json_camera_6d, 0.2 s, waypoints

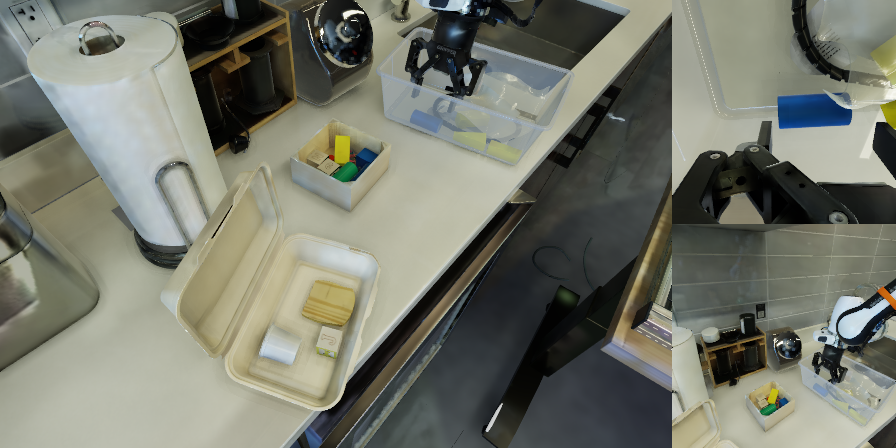R 189 -238 789, -13 72 68, 80 48 -36, 75. Camera 555, 0 -60 -80
{"arm": {"position": [0.189, -0.238, 0.789], "rotation": [0.584, -0.496, 0.643, 0.801, 0.479, -0.359], "gripper": 0.075}}

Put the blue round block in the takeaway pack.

{"arm": {"position": [0.186, -0.236, 0.791], "rotation": [0.577, -0.498, 0.648, 0.806, 0.475, -0.353], "gripper": 0.074}}
